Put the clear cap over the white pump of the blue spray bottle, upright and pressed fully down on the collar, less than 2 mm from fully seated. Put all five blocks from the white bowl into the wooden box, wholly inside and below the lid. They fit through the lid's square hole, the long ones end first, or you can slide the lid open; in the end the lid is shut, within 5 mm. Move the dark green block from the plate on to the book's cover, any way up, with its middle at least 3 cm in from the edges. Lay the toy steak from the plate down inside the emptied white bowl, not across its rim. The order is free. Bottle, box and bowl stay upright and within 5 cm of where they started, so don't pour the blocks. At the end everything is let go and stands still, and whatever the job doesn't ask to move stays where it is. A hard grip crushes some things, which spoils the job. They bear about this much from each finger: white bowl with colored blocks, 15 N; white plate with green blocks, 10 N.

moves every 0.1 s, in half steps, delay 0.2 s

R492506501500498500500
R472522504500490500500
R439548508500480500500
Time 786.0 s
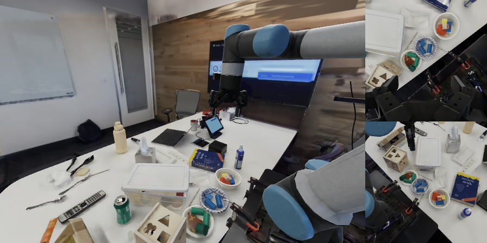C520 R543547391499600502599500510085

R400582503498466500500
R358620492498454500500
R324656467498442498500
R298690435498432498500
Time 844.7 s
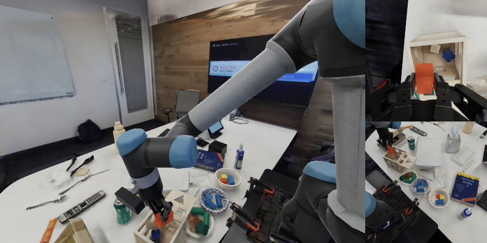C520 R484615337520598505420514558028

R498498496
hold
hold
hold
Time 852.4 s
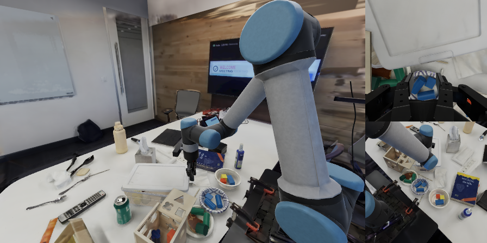C520 R517634406510599496534500594037

R697548600510614505500
R714548592510622505500
R721546578510624505500
R710540559510618505500
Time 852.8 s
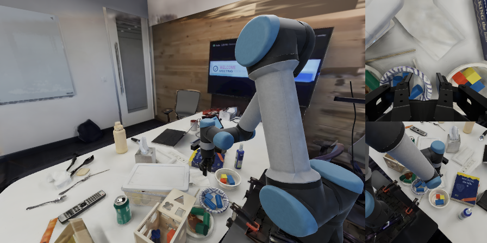C520 R538640421506600497572498569037

R685534541508604505500
R652526527508586503500
R611518514506564502500
R572512507504542500500
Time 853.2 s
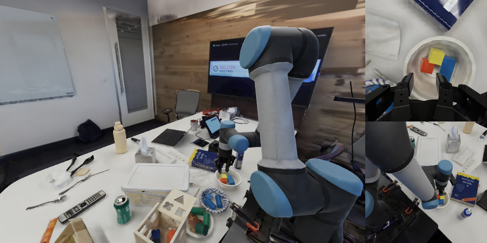C520 R563645430503600499596497527037

R542506503502524500500
R522504500500512500500
R512502499500506500500
R506502498
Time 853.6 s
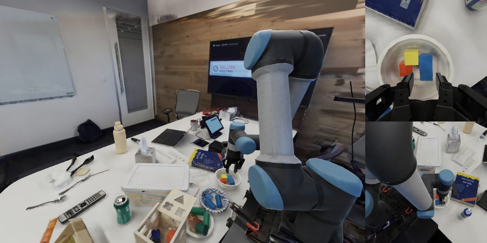C520 R574647431502600501600498506037

R504500498
hold
hold
hold
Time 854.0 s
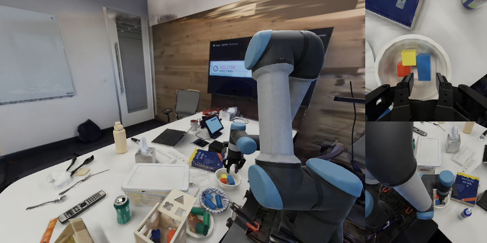C520 R575647431502600500600498505037

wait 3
R498512500500494498506
R496524498500490498506
R496534498500484496506
R496542498500486496506
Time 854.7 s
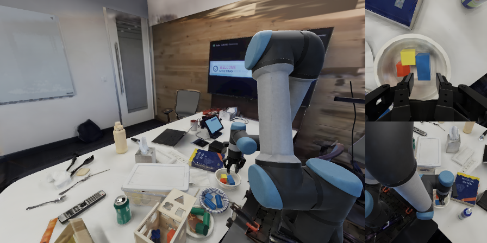C520 R575647431503600500600497505037

R496546498500490498500
R498548500500494498500
R498548500
R500550502
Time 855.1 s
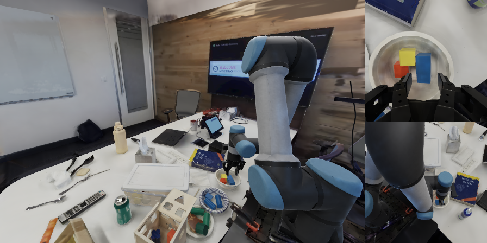C520 R575652431504600501599496510043

R500546502
R500538502
R500532502
R500522502
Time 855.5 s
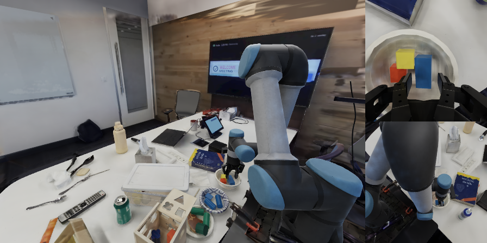C520 R575657430504600501599496510043

R500514502
R500508502
R500504504
R500502504500500500460
